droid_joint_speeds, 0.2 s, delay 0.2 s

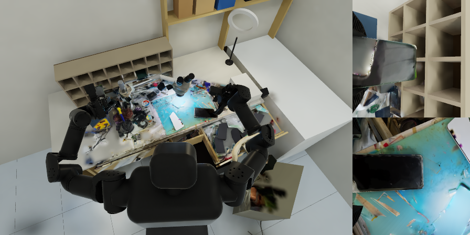R joints -63 -44 52 -73 5 27 87, 569 -280 79, 5 36 -93, 99 -13 0, 94. L joints -38 62 -16 -104 111 49 70, 572 446 211, 71 30 -64, 38 -93 -2, 75. Camera -126 -7 1145, 51 -1 -86, -4 -100 -1

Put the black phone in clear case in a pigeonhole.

[-0.06, -0.03, 0.10, 0.00, -0.06, 0.01, -0.05, 0.00, -0.15, -0.13, -0.11, 0.13, -0.07, 0.03, 0.01, 0.36]
